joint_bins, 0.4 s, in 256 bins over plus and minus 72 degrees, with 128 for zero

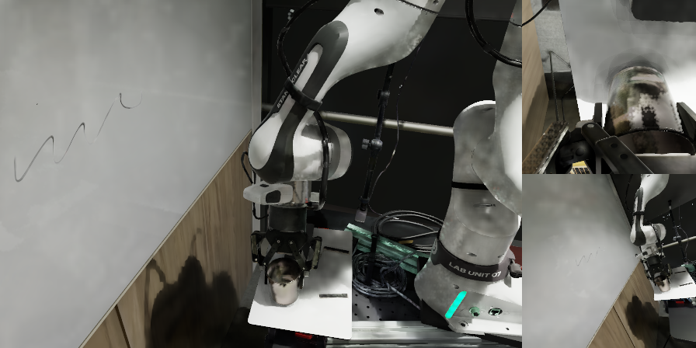R joints 13 2 -5 -159 56 148 -138, 330 101 95, -9 42 -90, -99 -8 6, 66. Camera 228 593 683, 25 -80 -55, -96 -29 0

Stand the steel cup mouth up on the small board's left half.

128 129 128 128 128 128 128 255
